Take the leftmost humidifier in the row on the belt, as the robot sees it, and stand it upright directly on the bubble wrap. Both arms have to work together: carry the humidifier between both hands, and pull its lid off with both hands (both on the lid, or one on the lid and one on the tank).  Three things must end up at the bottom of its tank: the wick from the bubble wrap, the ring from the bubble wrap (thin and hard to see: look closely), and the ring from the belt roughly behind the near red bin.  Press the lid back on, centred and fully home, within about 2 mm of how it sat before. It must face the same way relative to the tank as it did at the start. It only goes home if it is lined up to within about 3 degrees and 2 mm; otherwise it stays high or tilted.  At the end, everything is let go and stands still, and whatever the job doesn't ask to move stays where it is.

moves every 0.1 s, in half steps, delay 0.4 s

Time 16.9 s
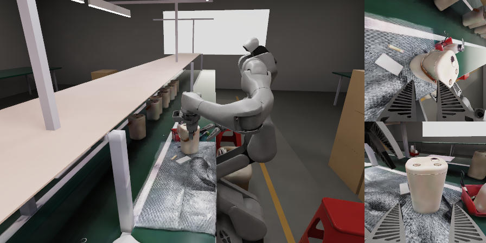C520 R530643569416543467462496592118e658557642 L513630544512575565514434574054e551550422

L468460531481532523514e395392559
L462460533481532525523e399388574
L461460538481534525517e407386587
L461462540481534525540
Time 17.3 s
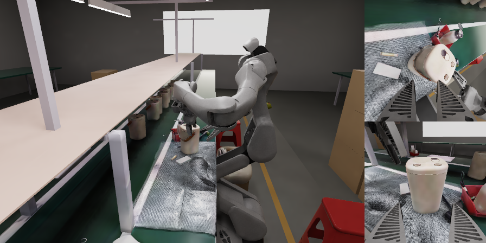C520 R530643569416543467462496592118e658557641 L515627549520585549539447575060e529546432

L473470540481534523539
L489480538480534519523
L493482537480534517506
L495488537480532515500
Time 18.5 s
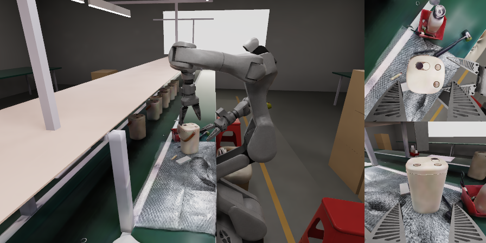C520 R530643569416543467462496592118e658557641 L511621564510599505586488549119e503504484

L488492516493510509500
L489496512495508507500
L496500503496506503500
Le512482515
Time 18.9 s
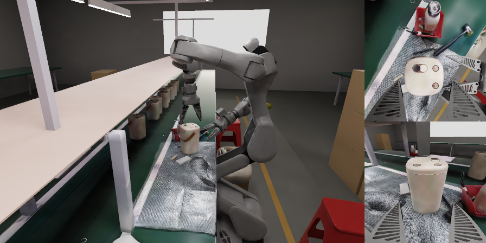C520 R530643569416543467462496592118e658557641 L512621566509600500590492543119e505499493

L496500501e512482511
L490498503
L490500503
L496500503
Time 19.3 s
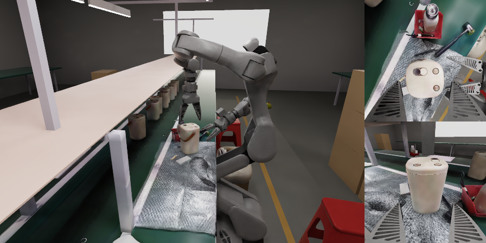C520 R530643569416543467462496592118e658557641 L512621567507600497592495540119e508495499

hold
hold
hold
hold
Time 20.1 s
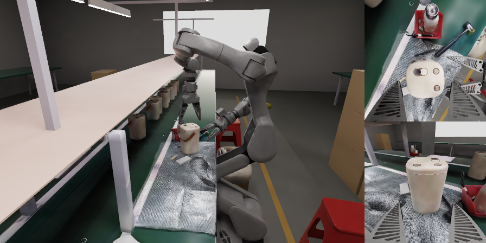C520 R530643569416543467462496592118e658558642 L511621567506600497592496540119e509493500

R465522493500490498500 L506526497500492500500e512486516
R456522492502492500500 L512530496500492498500e515480522
R458520488 L502522502
R460516489 L502518502
R473508496 L504512499
R477508497 L506512499e510490513
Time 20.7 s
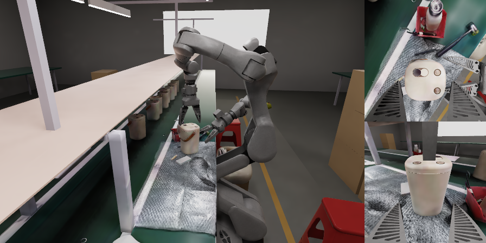C520 R526646567418543462456496590118e655562643 L511625567506600497589496545119e509493501

R481512493 L504512499e510488515
R479510495 L500506500
R483508496 L502506500
R488508498 L504508497
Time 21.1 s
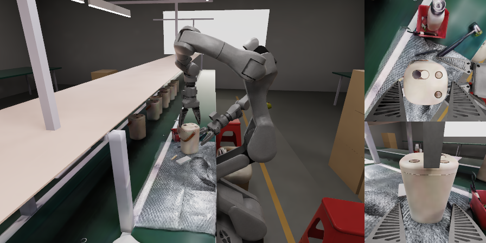C520 R520649564419543461455495589118e651570642 L512629567507600497589495546119e510492504

R490508497 L504508497
R492506497 L504508497
R492506497 L504506499
R492506497 L504506499
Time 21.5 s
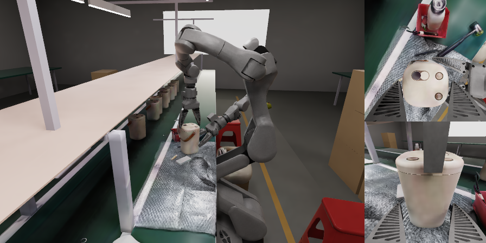C520 R517651563418543461455495589118e650574640 L511630567506600497589496546119e511491505

R494506499 L504506499
R496504501 L504504499
R500504500 L504502499e505494505
R502504500498502498495 L502502498500500500495e505494505
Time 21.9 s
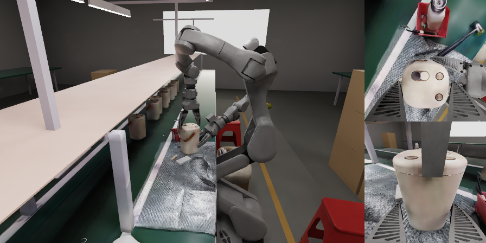C520 R515652562418543461455495589118e649576639 L511631567506600497589496545119e511492505

R502504500498502498495 L500500500500500500495
R500502500498500498492 L502500500500500500492
R500500500500500500492 L504500499500500500492
R500500500500500500492 L504500499500500500495
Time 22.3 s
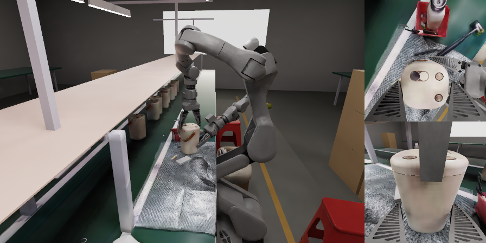C520 R514652562418543462455495589117e649577639 L511632567506600497589496546117e511492506

R500500498500500500492 L504500499500500498495
R502500498500500500492 L504500499500500498506
R502500498500500500495 L504500499
R502500498500500500495 L504500499
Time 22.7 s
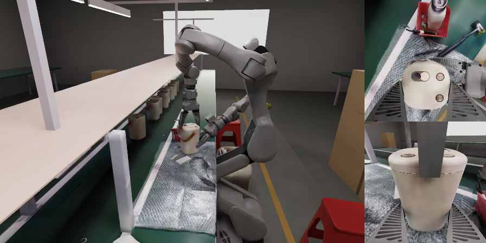C520 R514652563418543462456496590107e649577639 L511632567505600497589497546114e511491506

R502500498500498500506
hold
hold
hold
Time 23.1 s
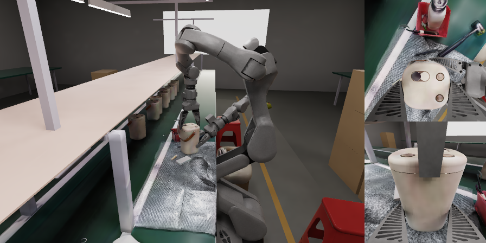C520 R514652563418543462456496590106e649577639 L511632567505600497589496546114e511491506

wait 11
L502496500
L502492500
L502490500
L502488500
L502478500
L502470500
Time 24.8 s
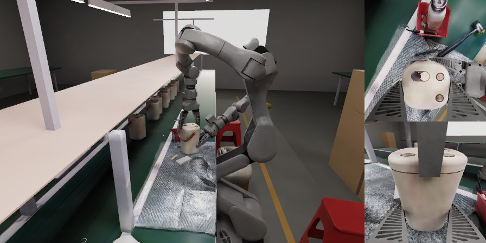C520 R514652563418543462456496590106e649577639 L511631567506600497589496546114e511491506

L496468501
L494470501
L494482499
L494492499e510488503
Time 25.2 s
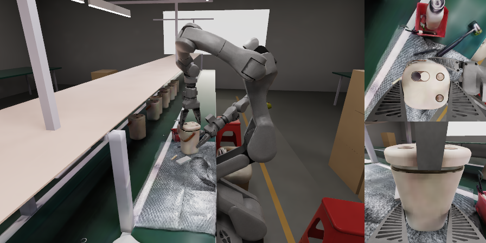C520 R514652562419543461455496589106e649577639 L512629567507600497589495545114e512489506

L496496499e509490505
L492498499
L492498501
L492500501
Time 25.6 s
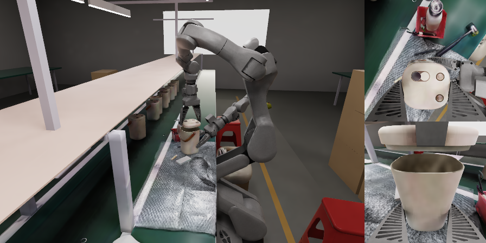C520 R514652562419543461455496589106e649577639 L513625567507600497589495546114e514487505

L494500501
L494500501
L496500501
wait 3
R500500500500502500514 L496494484
R500500500500502500514 L496488468
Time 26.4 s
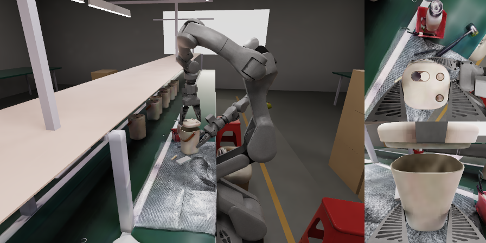C520 R514652562419543461455496589106e649577639 L512624567506600497589496546114e515485504

R513494504500500500510 L497484446
R527486508 L499482432
R527488508 L500486441
R542484512 L500490443
R556474523 L501494433e506488443
R554480515 L505496445e508488453
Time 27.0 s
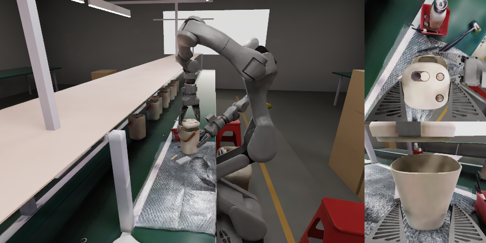C520 R516651564418543462456496590118e650574640 L510622558505600497589496546114e515483498

R539488531499494496500 L503494449
R520486556501488496500 L502496441
R523494549499486492500 L504496443
R521500548499486492500e504456512 L505496449
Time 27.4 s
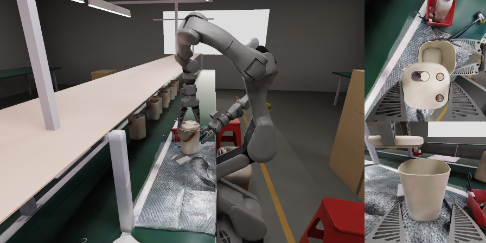C520 R523647567418543462456496590118e652565644 L509621548506600497589496546114e515481488

R510498561501486492500e510468501 L505498449
R504498572501488492500 L507498447
R506502548501494494500 L507498463
R500500546501494494500 L505496463
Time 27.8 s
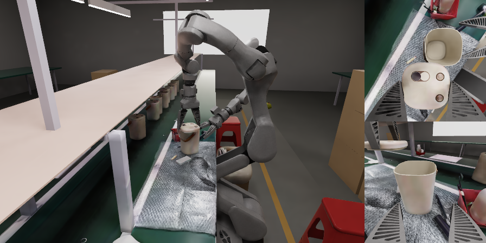C520 R526643578423544454448496585118e652554650 L509621537505600497589497546114e517481477

R492494560501490494500e507512491 L504498453
R492498572501488492500e505522489 L505498445
R487496556501494496500 L507498463
R481494553502494498495 L507496465
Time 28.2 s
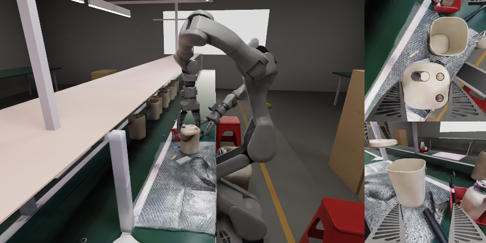C520 R525641590428547450442498581118e652550651 L509620528505600497589497546114e519482468

R478494562501492494495 L504498455
R473494572503490494492e470526518 L505498447
R482498547501494496492e481526507 L507498463
R471492550502496498492 L507498463
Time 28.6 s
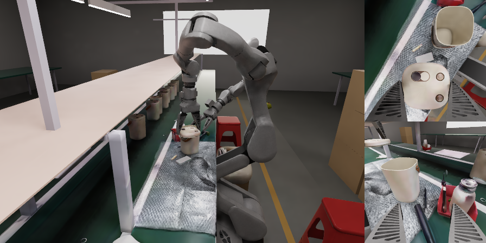C520 R524640601434550444436500577117e651553651 L508620520505600497589497546114e521484459

R464492559503494495492 L504498455e529502464
R459492566503492494492 L505498447e535502459
R471496542501494496492 L502492467
R463496541503496495492 L505494477
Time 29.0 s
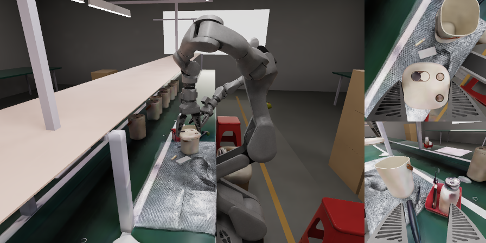C520 R520639612439553441432502573105e645556655 L508620512505600497589497546114e525486451

R454496549503496494492 L505498475
R445494558505494493492 L506500471e522496483
R461496538503496495492 L507500481e518486496
R454498532503498495492 L500494498
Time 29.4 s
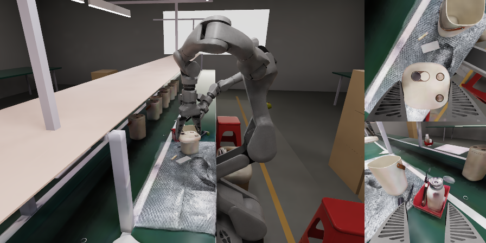C520 R515638621443556440429503570093e637557659 L508620505506600497589496546114e529487445

R444504536505498493492e436512517 L500496502
R433504541507498493492e424510518 L504500501
R444492532506500499492 L504500501e506476515
R442498522506500499492 L504500501e509470519
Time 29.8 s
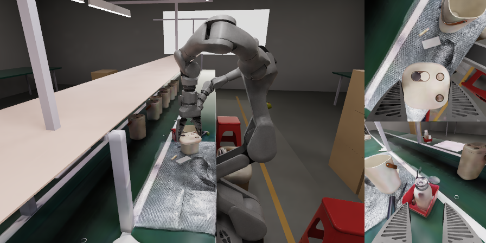C520 R507637629447559439427505568080e626557664 L508620500506600497589496546114e532487443

R440516518505502495492 L496494503
R420512523509500495492
R444504518508500497492e448520505 L504502499
R419494515508502503492e446536503 L506502499e509472521
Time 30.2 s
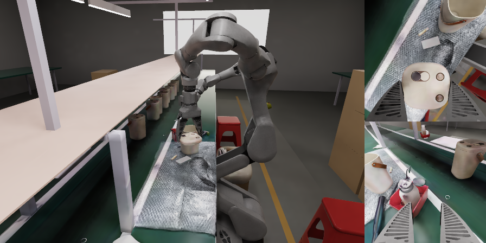C520 R497639635450563440427506568067e614558667 L509620500507600497589495546114e533485444

R400496509511504505492 L504502499e509468525
R390500505513504504492e429578483 L490494501
R404490505511502505492e443578480
R409496484507504505492e444576471
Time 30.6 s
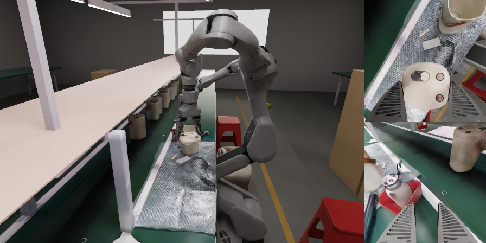C520 R490647637455569443428509568053e602560669 L510620500508600497589494546114e534482445

R429522479508506503493 Le509476519
R442534478508504499500 Le509474521
R456518486 L496498501
R460510489504504501500
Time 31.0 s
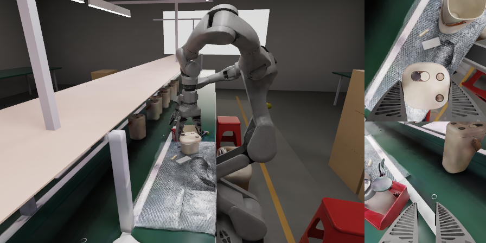C520 R478651638454573449429504570041e594570667 L508619501506600497589496545114e534480448

R472520490506504501500
R480524489506502499500
R485518490e484522484 Le506482517
R483512494504502499500e488520485 Le506480517
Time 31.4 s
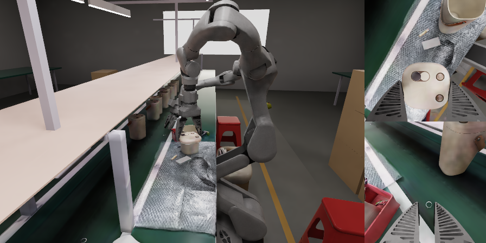C520 R467657635454576454431501572036e586579662 L508619501506600497589496545114e535477450

R489510493 L496496501
R491508495
R494510497
R492510499504500499500
